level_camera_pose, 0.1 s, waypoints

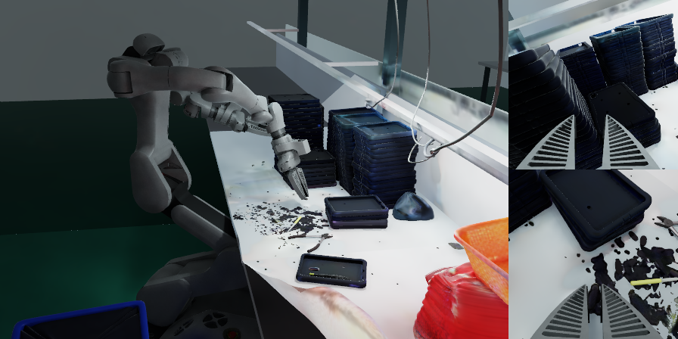R 190 779 1855, 39 89 -23, -49 -1 -87, 18. L 59 618 2187, 92 36 13, 2 31 -95, 41. Camera 841, 0 34 94, 100 0 0
R547695714539589477451499413018 L515655797592536513502531405041

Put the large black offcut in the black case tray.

R548692712540589477450500413014 L515655797593536512501530405041
